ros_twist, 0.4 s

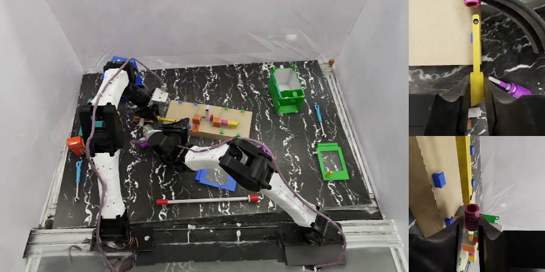R 407 104 83, 97 -3 -25, 25 -7 97, 19. L 432 209 88, -15 -65 -74, -97 23 0, 16. Camera -184 18 967, 51 1 -86, -2 -100 -3

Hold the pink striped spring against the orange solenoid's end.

right_twist: {linear: {x: -0.001, y: 0.001, z: 0.000}, angular: {x: 0.00, y: 0.00, z: 0.00}}
right_gripper: {position: 0.005}
left_twist: {linear: {x: 0.000, y: 0.000, z: 0.000}, angular: {x: 0.00, y: 0.00, z: 0.00}}
left_gripper: {position: 0.000}
